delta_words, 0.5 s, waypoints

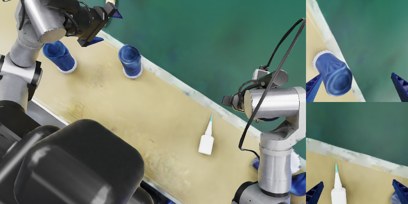R 301 829 186, 11 96 25, 96 -3 -28, 103. L -150 778 451, 41 83 39, 69 -56 47, 103. Camera 1029, -1 97 24, 100 1 0

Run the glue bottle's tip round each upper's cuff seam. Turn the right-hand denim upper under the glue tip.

R left 85 down 86 near 58 tipnear 29 ccw 1 tipleft 9 L right 23 down 22 near 14 tipnear 26 ccw 50 tipright 9
